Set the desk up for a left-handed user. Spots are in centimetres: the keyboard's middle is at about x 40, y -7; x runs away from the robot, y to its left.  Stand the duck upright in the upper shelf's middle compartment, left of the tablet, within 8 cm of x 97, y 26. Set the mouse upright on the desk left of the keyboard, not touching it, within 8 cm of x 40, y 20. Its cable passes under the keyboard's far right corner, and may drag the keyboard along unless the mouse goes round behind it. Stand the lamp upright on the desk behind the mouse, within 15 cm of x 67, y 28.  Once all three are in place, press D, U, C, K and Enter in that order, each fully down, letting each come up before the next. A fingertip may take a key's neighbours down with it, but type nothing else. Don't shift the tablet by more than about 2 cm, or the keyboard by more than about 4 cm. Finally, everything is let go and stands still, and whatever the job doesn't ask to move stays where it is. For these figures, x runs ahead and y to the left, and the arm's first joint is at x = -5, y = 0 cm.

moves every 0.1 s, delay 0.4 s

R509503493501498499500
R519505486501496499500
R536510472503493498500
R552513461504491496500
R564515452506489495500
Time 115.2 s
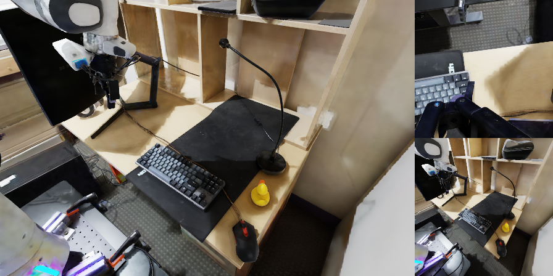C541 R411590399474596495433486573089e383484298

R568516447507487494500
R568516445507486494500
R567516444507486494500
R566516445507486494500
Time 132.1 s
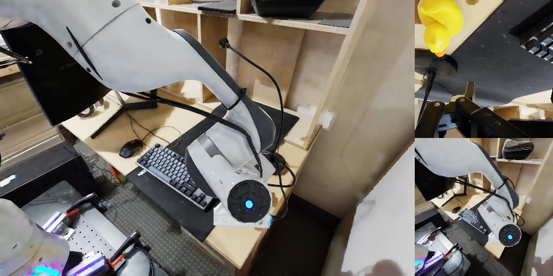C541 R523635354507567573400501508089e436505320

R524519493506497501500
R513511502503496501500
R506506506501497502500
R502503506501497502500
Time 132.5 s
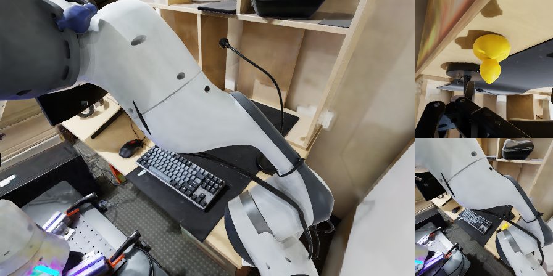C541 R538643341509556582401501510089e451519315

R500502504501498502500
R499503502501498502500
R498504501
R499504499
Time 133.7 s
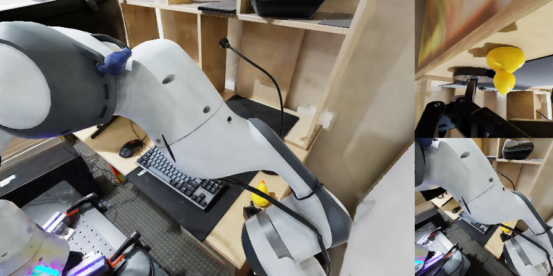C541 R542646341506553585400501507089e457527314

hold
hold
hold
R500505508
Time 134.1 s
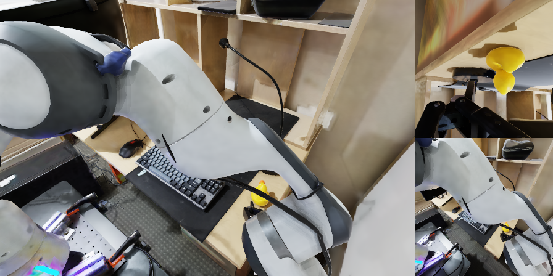C541 R542646341506553584400500507089e457527314

R501511514
R502520524
R504528531
R507532533
R509532532
R510528527498503499500
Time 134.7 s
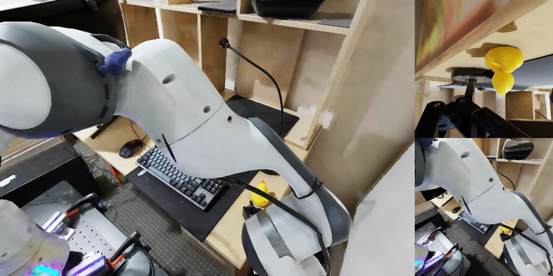C541 R541646343505553585400499506089e457528314

R511523521498503499500
R511518517499503499500
R511516514499503498500
R510513510499503498500
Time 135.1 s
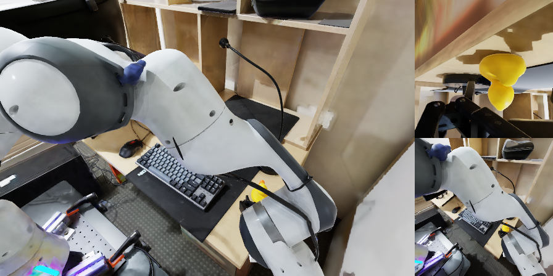C541 R540653353503553585400498504089e458531317

R509511506499504498500
R509509504499504498460
R509509503499503498460
R508508503499503498460
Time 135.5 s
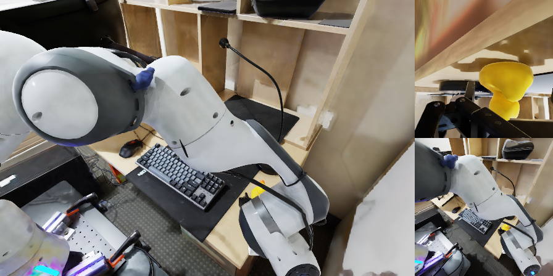C541 R541656357502553585400498504089e459534319

R508508503499503498460
R506508503499502499460
R503507503499501499460
R501496503499501499460
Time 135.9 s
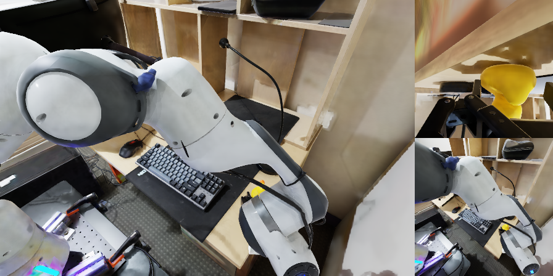C541 R542657357503553585400499505067e459535319

R500485503499501499460
R497470504499500499460
R494457505
R490452504
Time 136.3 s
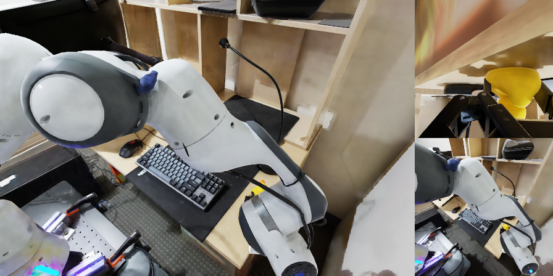C541 R543657357505553584400499507055e459535319

R485453501
R482464497
R481476494
R481484493499499503490
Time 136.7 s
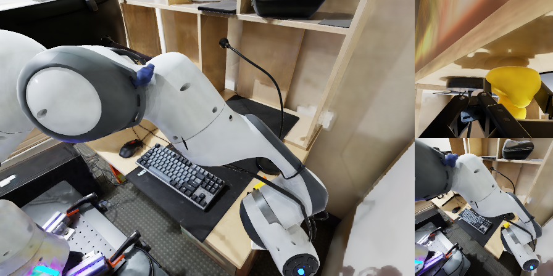C541 R545652360507553584400502507055e457532320

R482489492499499503490
R484490493499499503490
R485489493
R487488494
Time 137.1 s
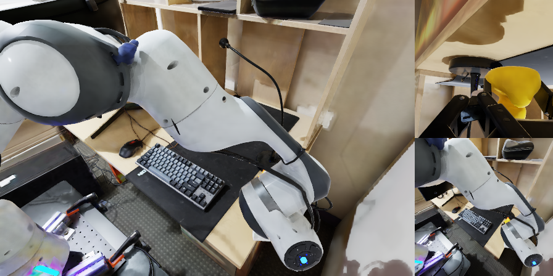C541 R545645361508553584400502508055e455527320

R490490497
R494493499
R496498501
R499501501
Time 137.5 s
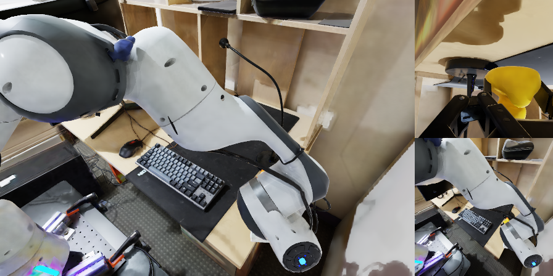C541 R542645360506554584400501507055e454525320

R500503501
R502503500
R503502500
R503502500
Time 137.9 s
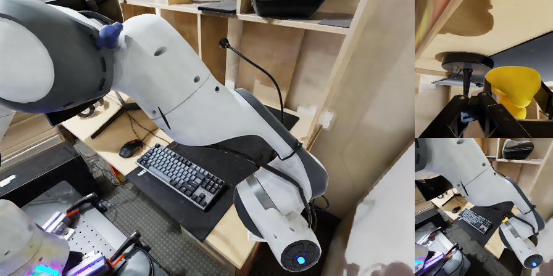C541 R540642359506554584400500507055e452523320

R503502500
R503502500
R503502500
R503502500
R495497509
R487492518499501500490
R472481534
R458471548497503500490
R447460558496505500490
R439453563496506499490
R433449562496507500490
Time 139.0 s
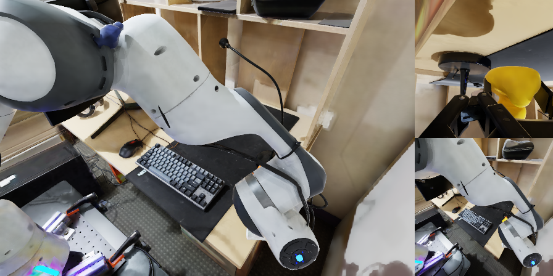C541 R538642363504554584400499505055e450520321

R430450558496507500490
R429451555496507500490
R430452553496507500490
R432452552497507500490
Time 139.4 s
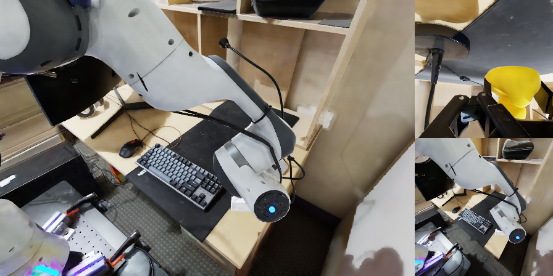C541 R526633382505557582400499506055e439510326

R434452551497507500490
R438451551498507500490
R441450551498506500490
R446448551499506499490
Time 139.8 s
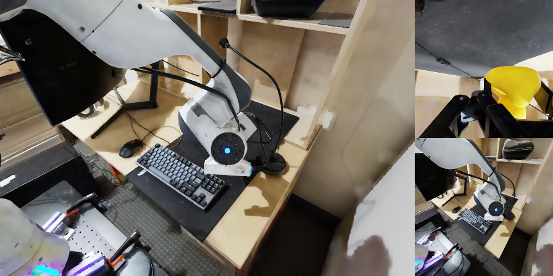C541 R508620402508560580400499510055e423499327

R450447551499507499490
R454446551500508499490
R459444553501508499490
R465441556502508498490
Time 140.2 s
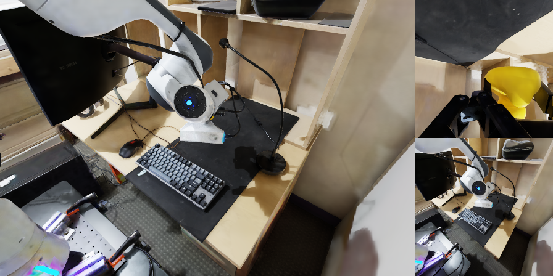C541 R492606422510561579401499513055e411492325

R470440558503508498490
R475439559504508498490
R479439559504508497490
R483438559505508497490
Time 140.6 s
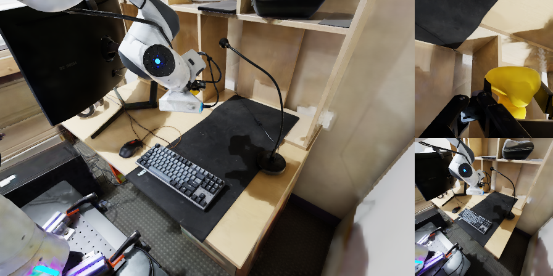C541 R478590440514560579402500518055e403489324

R487438561505509497490
R492440562506509497490
R495441564506509496490
R499444561507509496490
